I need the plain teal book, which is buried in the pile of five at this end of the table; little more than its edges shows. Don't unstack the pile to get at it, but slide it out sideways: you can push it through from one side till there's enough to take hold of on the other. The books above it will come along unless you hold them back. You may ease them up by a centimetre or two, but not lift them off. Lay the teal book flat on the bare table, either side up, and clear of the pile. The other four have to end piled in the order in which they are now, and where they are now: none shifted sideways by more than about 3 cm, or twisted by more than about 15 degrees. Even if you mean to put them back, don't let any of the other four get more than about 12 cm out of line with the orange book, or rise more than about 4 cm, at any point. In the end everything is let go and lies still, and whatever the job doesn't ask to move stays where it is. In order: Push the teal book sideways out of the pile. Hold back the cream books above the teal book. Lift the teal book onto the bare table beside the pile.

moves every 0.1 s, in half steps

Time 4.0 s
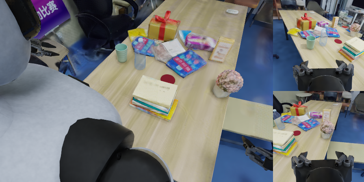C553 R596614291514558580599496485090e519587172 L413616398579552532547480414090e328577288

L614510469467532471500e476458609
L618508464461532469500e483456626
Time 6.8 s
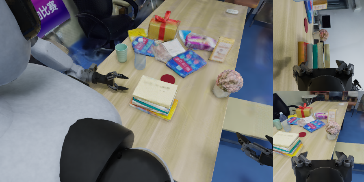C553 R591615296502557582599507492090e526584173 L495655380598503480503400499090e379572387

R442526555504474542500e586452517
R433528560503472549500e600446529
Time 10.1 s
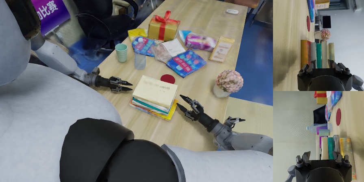C553 R554654354433501574502600500071e589574260 L499660378598503481503400500039e386575389

R487498505 L517514493
R483498507 L520516491
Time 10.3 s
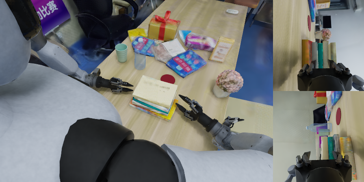C553 R553654355433501574502600500071e589574261 L500661377598503481503400500038e388576389

R486496508 L518512492
R486496508 L521504492e527504507
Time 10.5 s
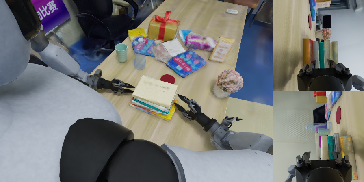C553 R551654355433501574502600500071e589574261 L502663376598503481503400500038e390577389

R484494509e499490514 L525500492e530502508
R486494508e500490516 L523498489
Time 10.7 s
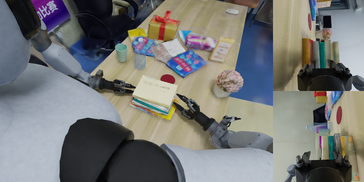C553 R550654356433501575502600500071e589574262 L504663375598503481503400499038e392577390

R483496507 L513498495
R479496508 L506498499
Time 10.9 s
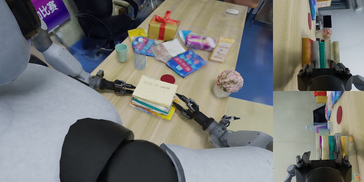C553 R549654356434501575502600500071e589573263 L505663375598503481503400499038e393577390

R472496512 L503498498
R471494510 L503498498
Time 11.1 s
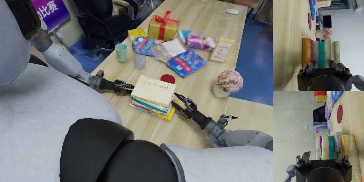C553 R547654357434501575502600500071e589573263 L505663375598503481503400499038e393577390

R479494508 L503498498
R477494509 L503498498
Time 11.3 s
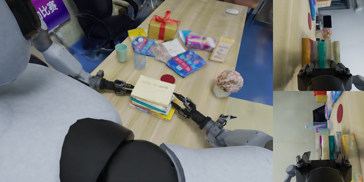C553 R546654358434502575502600500071e589573263 L505663375598503481503400499038e393577390

R476492510 L503498498
R473492509
